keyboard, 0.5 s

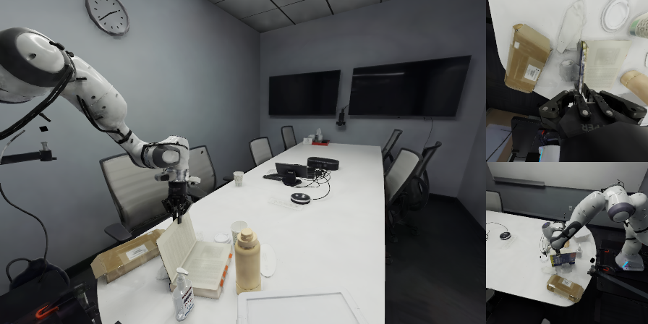R -284 456 716, -5 97 -23, 98 1 -20, 17. Camera 662, -1 28 96, 100 2 0

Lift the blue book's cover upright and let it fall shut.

> d49 r4 s10
